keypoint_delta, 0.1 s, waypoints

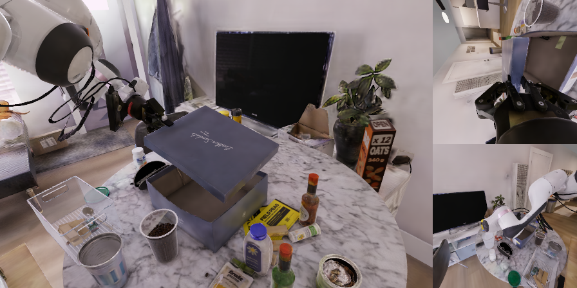R -174 302 695, 78 35 -52, -24 93 26, 31. Camera 578, -3 47 88, 100 7 0

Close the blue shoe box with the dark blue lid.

R499516497486528498500472481
